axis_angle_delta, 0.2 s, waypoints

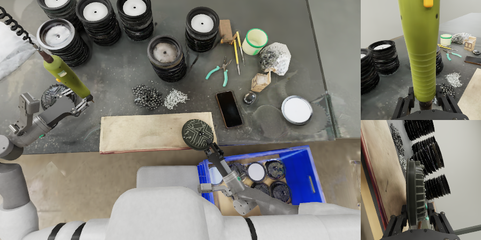R 265 -156 57, 86 50 -6, 21 -25 95, 34. L 408 268 231, 70 -70 -14, -71 -70 0, 37. Camera 148 -7 856, 26 -5 -96, -2 -100 5

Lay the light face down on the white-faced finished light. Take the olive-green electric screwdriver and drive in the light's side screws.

right position: 3.1 4.7 2.8; rotation: 0.77 0.37 0.53 17.0; gripper: 1.7
left position: 0.0 0.0 0.0; rotation: 0.11 0.17 -0.98 0.1; gripper: 2.0
